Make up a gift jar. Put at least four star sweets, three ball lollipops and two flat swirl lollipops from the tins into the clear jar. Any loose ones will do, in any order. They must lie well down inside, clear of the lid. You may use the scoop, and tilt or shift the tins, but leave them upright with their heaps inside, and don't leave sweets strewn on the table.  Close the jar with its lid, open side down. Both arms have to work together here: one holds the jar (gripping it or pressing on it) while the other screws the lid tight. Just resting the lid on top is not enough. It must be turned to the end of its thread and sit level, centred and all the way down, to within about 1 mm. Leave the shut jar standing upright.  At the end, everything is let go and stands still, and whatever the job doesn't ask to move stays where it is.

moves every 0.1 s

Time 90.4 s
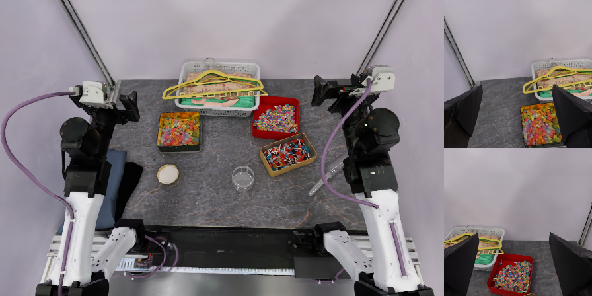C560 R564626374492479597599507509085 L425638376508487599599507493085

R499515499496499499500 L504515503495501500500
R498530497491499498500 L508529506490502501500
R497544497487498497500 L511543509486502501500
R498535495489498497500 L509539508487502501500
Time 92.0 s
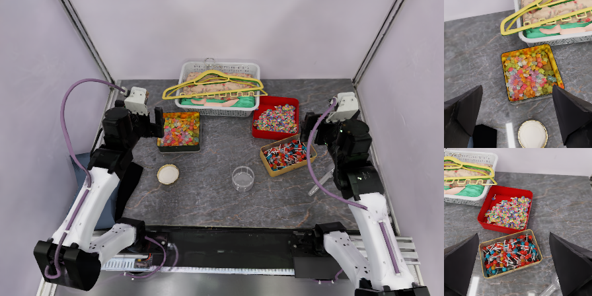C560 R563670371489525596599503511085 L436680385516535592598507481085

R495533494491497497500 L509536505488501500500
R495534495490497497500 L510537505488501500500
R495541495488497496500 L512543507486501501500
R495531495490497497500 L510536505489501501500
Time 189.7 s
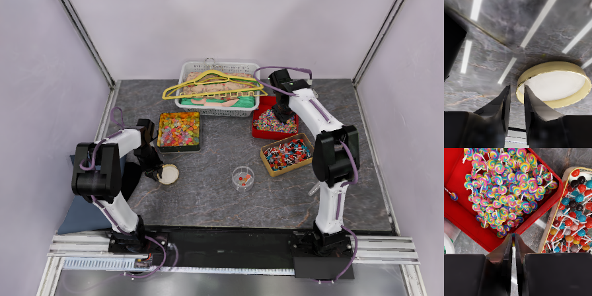C560 R546717405524589539555520419002 L428745359500600500590500543015

R472500468497488503498
R471498468497488503498
R471498467497488503498
R469501459496487502498
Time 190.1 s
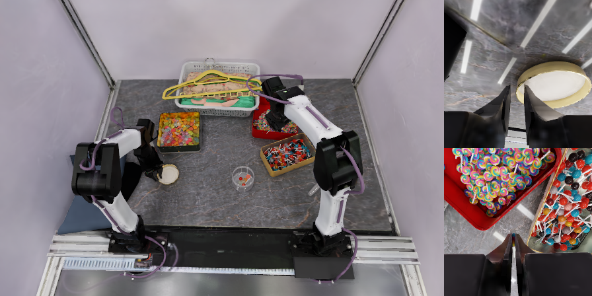C560 R539717396520590539563519424002 L428745359500600500590500543015

R472501465496488502498
R472499465497488502498
R474500464496489502498
R471503456494488502498
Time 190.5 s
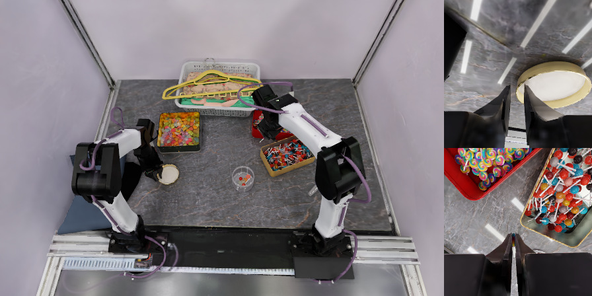C560 R531716387515591539570518431002 L428745359500600500590500543015

R474502463495489502498
R475502461494489502498
R477504458494490501498
R475505452493489501498
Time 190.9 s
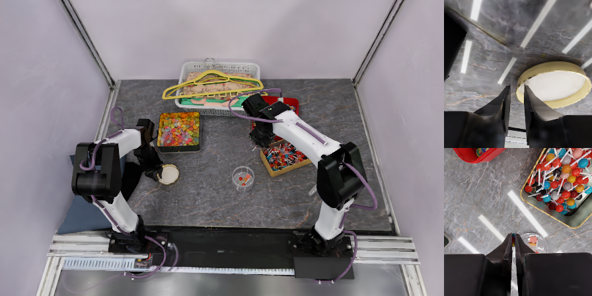C560 R524716378511592539577517439002 L428745359500600500590500543015

R478504458493490501498
R478504459493491501498
R479506458492492501498
R477508452492491500498
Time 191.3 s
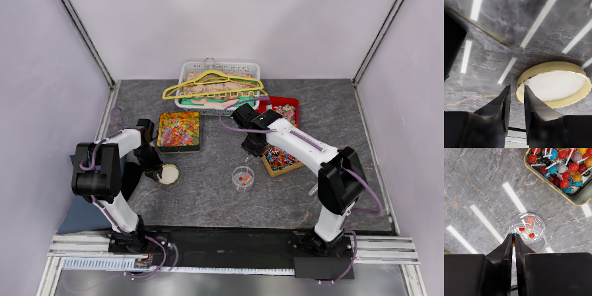C560 R516716368506593537583515447002 L428745359500600500590500543015

R481507459492493500498
R488518469492495499498
R495530479491498497498
R499530484492500497498
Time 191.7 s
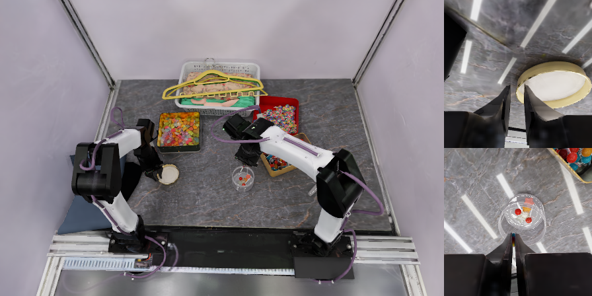C560 R512719361505594533587512452002 L428745359500600500590500543015

R498535488492500497498
R496536491493500497498
R496538492493500496498
R496531492493500497498
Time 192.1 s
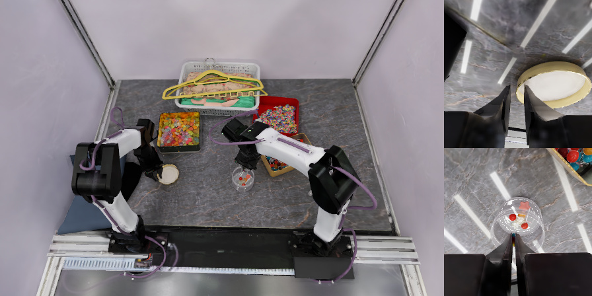C560 R513726361509595530587507452002 L428745359500600500590500543015

R496528492494500498498
R497525492494500498498
R497525491494500498498
R498526490494500497498
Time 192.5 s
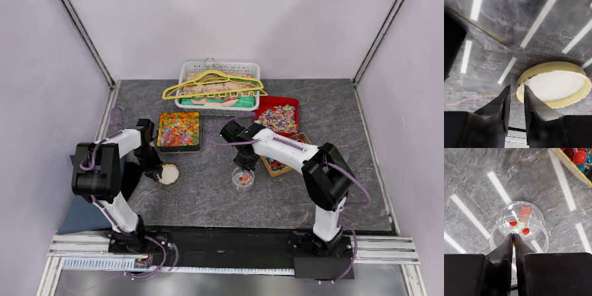C560 R512730361510595529587506452002 L428745359500600500590500543015

R499524490494500498498
R499523490494500498498
R499523490494500498498
R499522490494500498498
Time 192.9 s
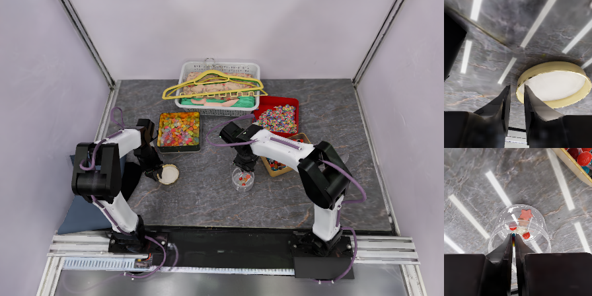C560 R512733361511595528587505452002 L428745359500600500590500543015

R500520489494500498498
R500516489495500498498
R500515489495500498498
R500514489495500498499
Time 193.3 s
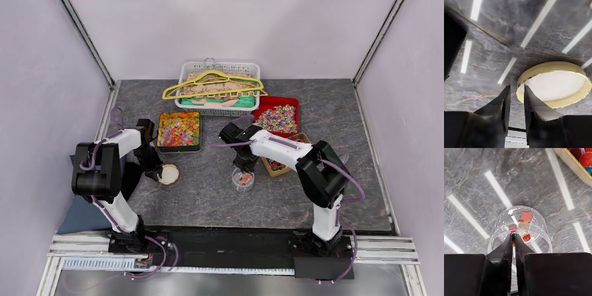C560 R512734361511596527587504451002 L428745359500600500590500543015

R500514489495500498498
R500513489495500499498
R500508492496500499498
R499503496
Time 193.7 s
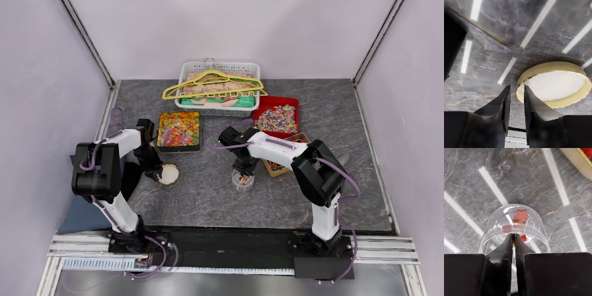C560 R512738359513596523588500452002 L428745359500600500590500543015

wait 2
R500498501
R500498501
R500498501
R500498501
R500498501
R500498501
R500498501
R500498502
R499498502501500501514
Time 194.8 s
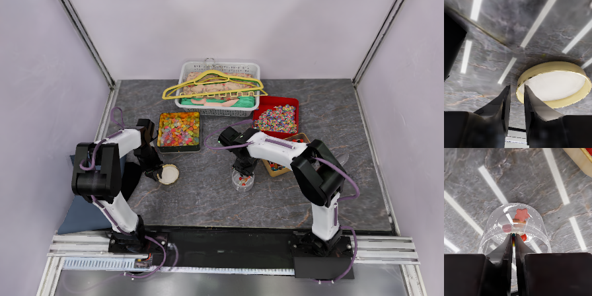C560 R512738358512597523587500451003 L428745359500600500590500543015

R499498502501500501510
R499498502501500501509
R500499501
hold
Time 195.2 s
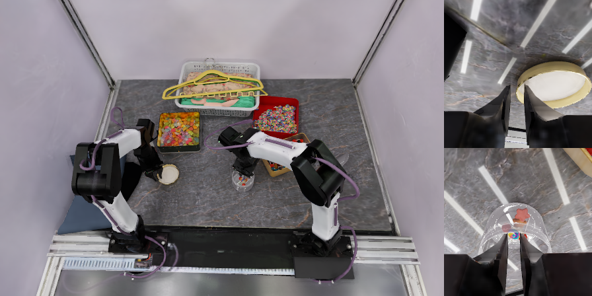C560 R512738358512597523587500451012 L428745359500600500590500543015

hold
R501480501503500503500
R501461500506500507500
R504449511508504511500
R507442523509508515500
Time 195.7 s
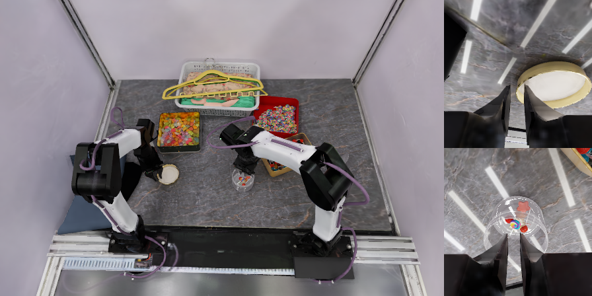C560 R511729359507596527587508451012 L428745359500600500590500543015

R511459535505512515500
R515480543501515514500
R514495540498514512500
R510501540497513512500
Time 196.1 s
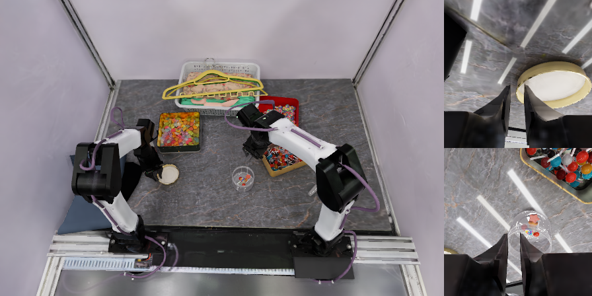C560 R518721371500596530576519438012 L428745359500600500590500543015

R506502543497513513500
R505502544498513513500
R506500546499515514500
R506500547499515514500
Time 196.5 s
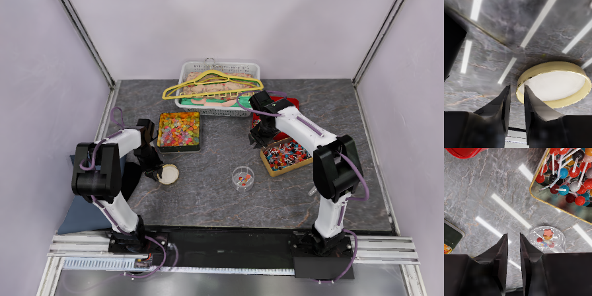C560 R522722383494596527565524428012 L428745359500600500590500543015

R505499545499515514500
R506500547499515514500
R507500547499516514500
R506500545499515514500
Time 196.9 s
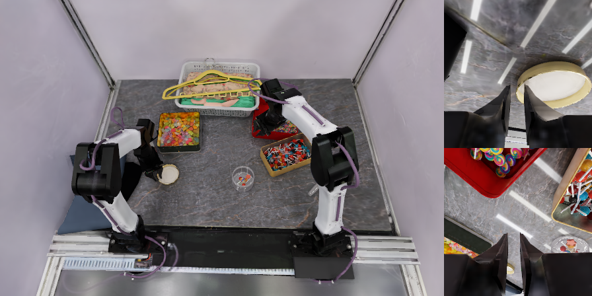C560 R525721397488595527550530419012 L428745359500600500590500543015

R508502546499515514500
R508504545498516514500
R507505543498515513500
R504513535497511510500
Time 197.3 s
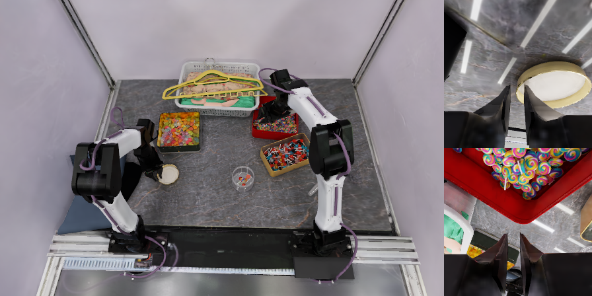C560 R529723411482594529534534412012 L428745359500600500590500543015

R500520524496507507500
R498523516495505505500
R497519510496503504500
R498515509497503503500
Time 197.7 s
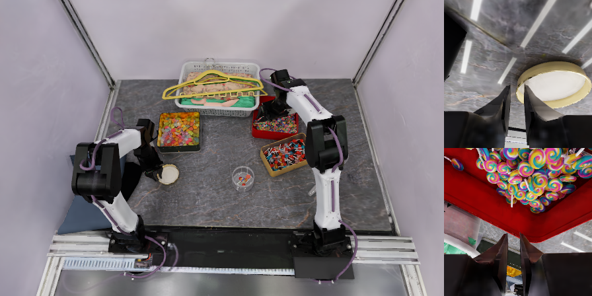C560 R528729415480595526530531410012 L428745359500600500590500543015

R499512507498502502500
R500511508
R500513507
R500513506
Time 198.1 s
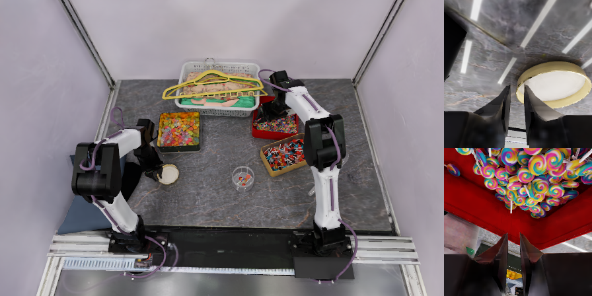C560 R528732416481595524529529409012 L428745359500600500590500543015

R500512508499501502500
R499511509
R499510509
R500507507
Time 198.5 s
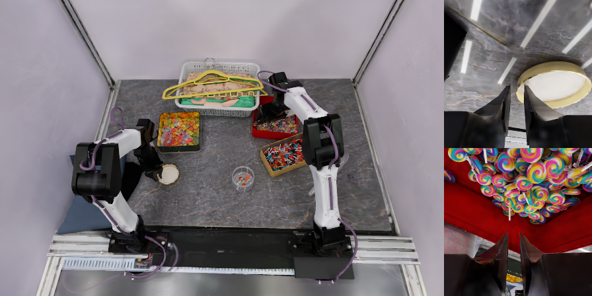C560 R528734416481596523529528408012 L428745359500600500590500543015

R500504507
R500503507
R500503507
R500503507
R500503506
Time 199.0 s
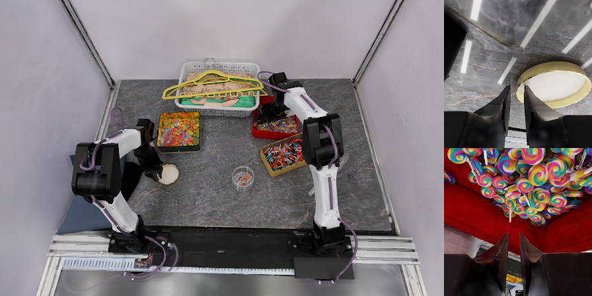C560 R528735417480595523529528408012 L428745359500600500590500543015

R501501505
R500499503
R500499502
hold
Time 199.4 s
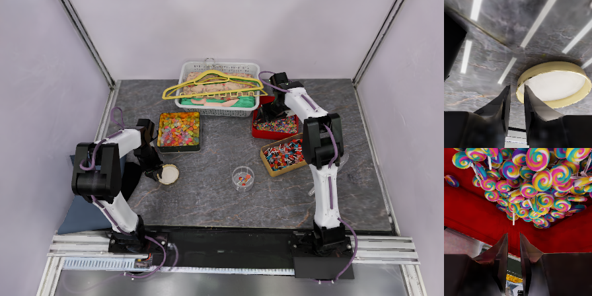C560 R528735418479595524528529408012 L428745359500600500590500543015

hold
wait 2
R500504501498500499500
R500508502
R501509501
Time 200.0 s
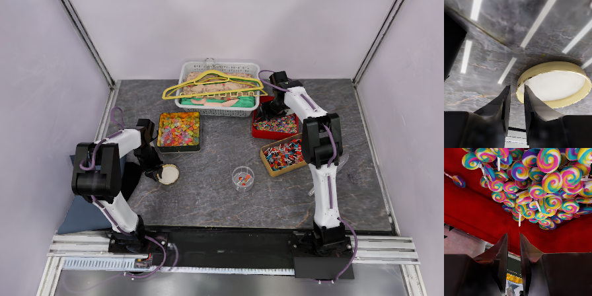C560 R528736420479595525528530409012 L428745359500600500590500543015

R502512497496501499500
R502511497497500499500
R501509497497500499500
R501509498
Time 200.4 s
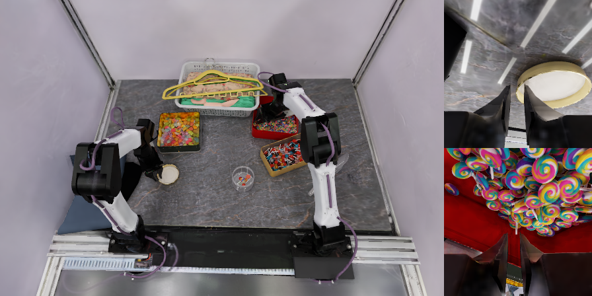C560 R528739420479595523528528408012 L428745359500600500590500543015

R501509498
R501507498498500499500
R502505498
R501504498
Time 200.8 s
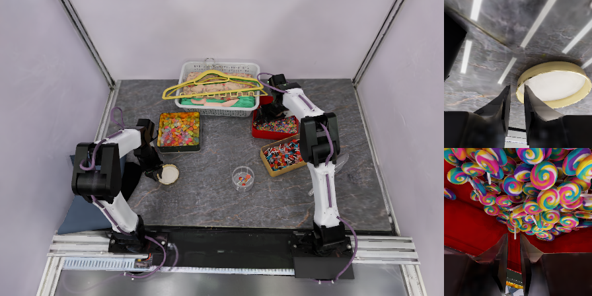C560 R528740420479595522528527408012 L428745359500600500590500543015

R502503498
R501502498
R502501498
R502501498
R501501498
R501501498
R501501498
R501501498
R501501498
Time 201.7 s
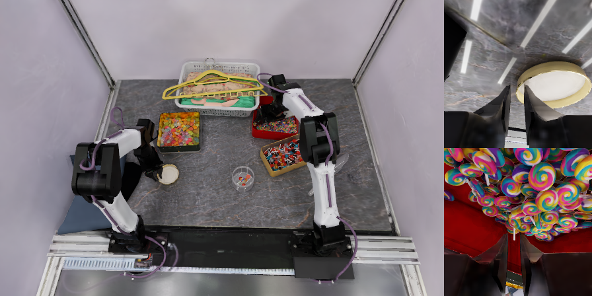C560 R528741420479595521528527408012 L428745359500600500590500543015

hold
hold
hold
R500500500500500500488
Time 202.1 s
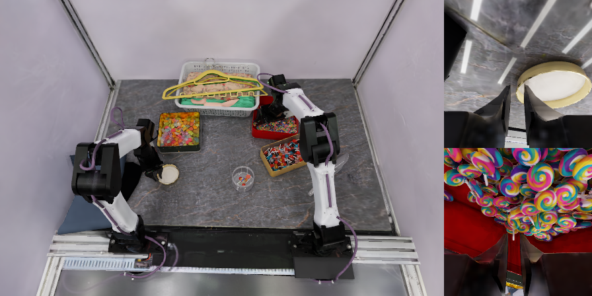C560 R528741419480596521528526408010 L428745359500600500590500543015

R500500500500500500488
R500500500500500500493
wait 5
R500494498
R500488497501500501500
R501482496502500501500
R502476494503500501500
R502477494503500501500
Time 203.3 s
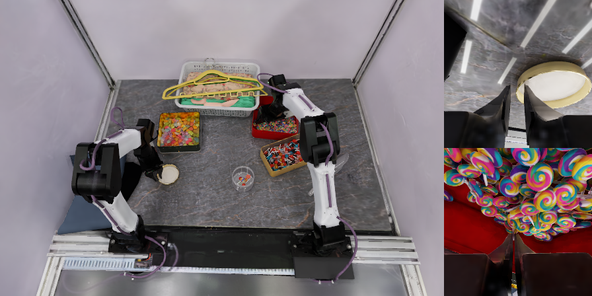C560 R528740419479596521528526408001 L428745359500600500590500543015

R502477494503500500500
R501479497503500500500
R501482497
R501483497
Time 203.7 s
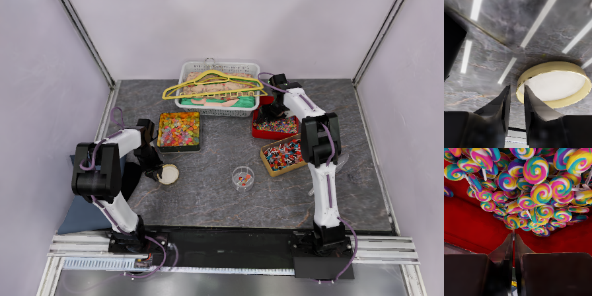C560 R528739418479596521528526408001 L428745359500600500590500543015

R500483497
R500484498
R500489499
R500496499
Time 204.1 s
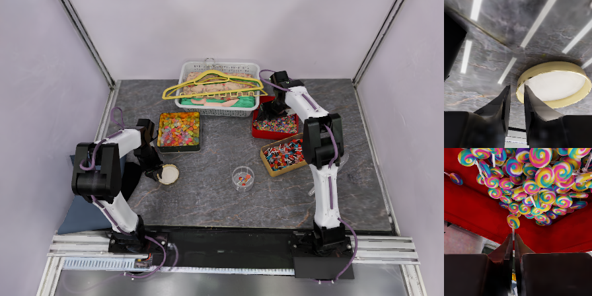C560 R528734418479595524527530408001 L428745359500600500590500543015

R500503498
R500506498
R500504500
R499503501
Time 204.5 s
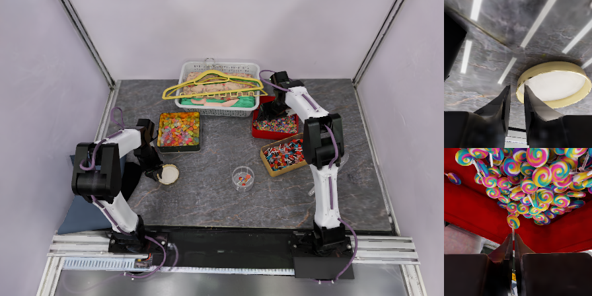C560 R528734418479595524527529408001 L428745359500600500590500543015

R500503501
R500503501
R500503501
R500503501
R499503501
R500503501
R503486495502500501500
R505469489503500501500
R507454481505499501500
R508437478508499501500
R502443470508494498500
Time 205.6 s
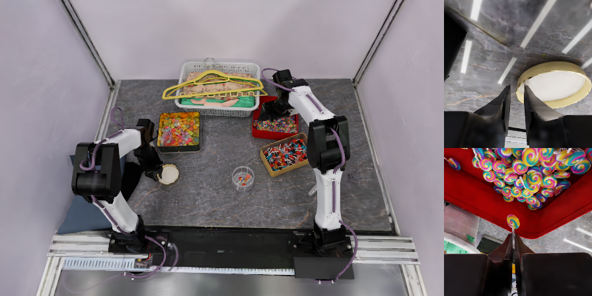C560 R529724413478594526527532409001 L428745359500600500590500543015

R496460462507490494500
R492482458503487492500
R487498452501485489500
R483500452502483489500
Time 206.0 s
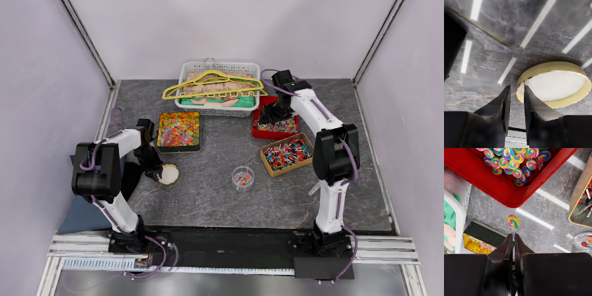C560 R528718401482595527538532413001 L428745359500600500590500543015

R485498456503484489500
R486492459505484489500
R487490461506484489500
R489494461506485489500
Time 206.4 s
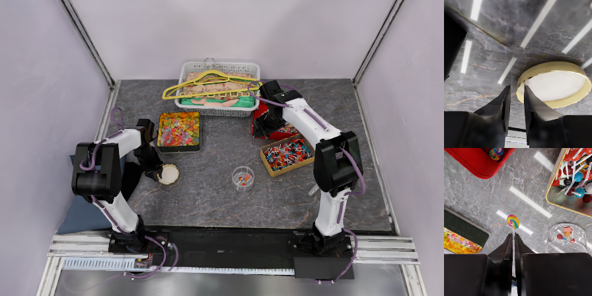C560 R522718388487596526554529421001 L428745359500600500590500543015

R488495458505484488500
R489496457505484488500
R490496460505485488500
R491497458504485488500
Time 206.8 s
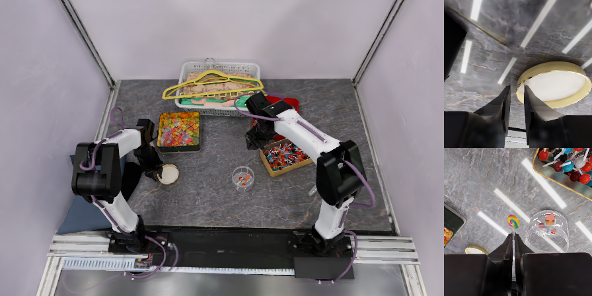C560 R516717375492596528568526431001 L428745359500600500590500543015

R491498457504485488500
R493498459503485488500
R493502457503485487500
R494505458503485486500
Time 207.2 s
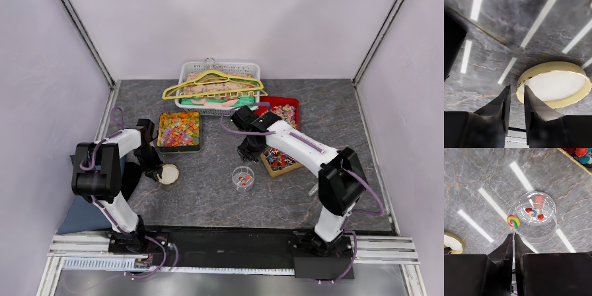C560 R511718363497596529580520443001 L428745359500600500590500543015

R497507463502487487500
R501517475500491488500
R505526488499496490500
R507524495499498492500
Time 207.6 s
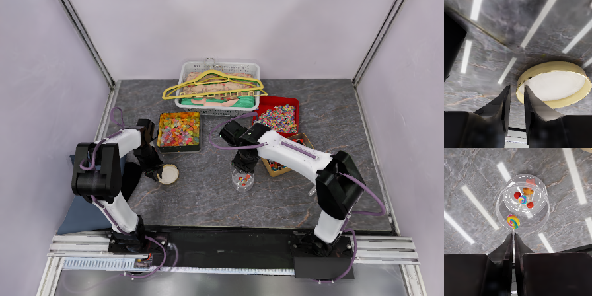C560 R509721355502596528586512451001 L428745359500600500590500543015

R506530499498499492500
R503530502498499493500
R502530502499499494500
R503524502499499495500
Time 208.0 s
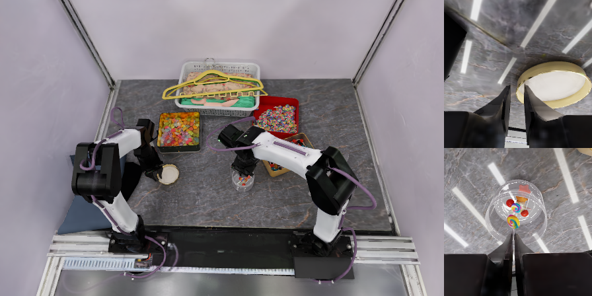C560 R510728355507597525587507451001 L428745359500600500590500543015

R503521501500499496500
R502518502500499496500
R502519501500499496500
R503520501499499495500
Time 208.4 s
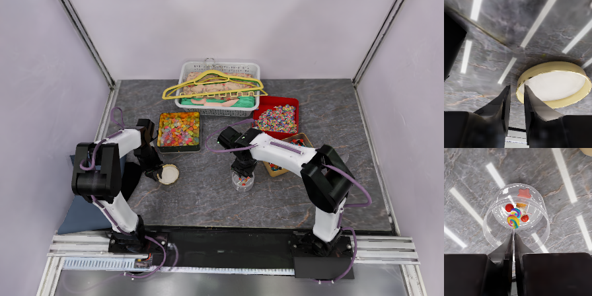C560 R509732355508597524587505450001 L428745359500600500590500543015

R504519500499499495500
R504518500499499495500
R504517500499499495500
R504515500500499496500
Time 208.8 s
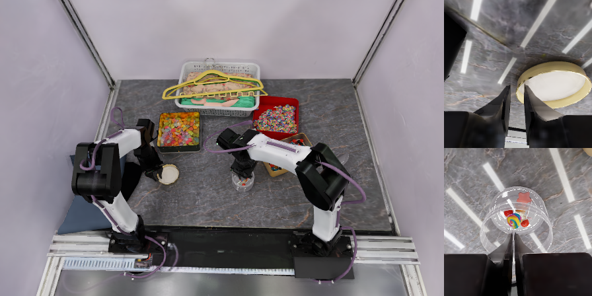C560 R509735355509597523587503450001 L428745359500600500590500543015

R504512500500499496500
R504509500500499497500
R504508500500499497500
R504508500500499497500
R504508499500499497500
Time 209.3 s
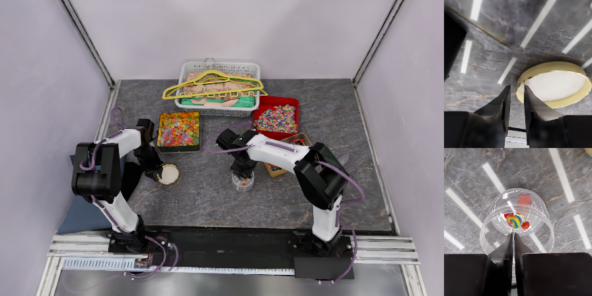C560 R509736355510597523587503450001 L428745359500600500590500543015

R504508499500499497500
R504506499
R502502499
hold
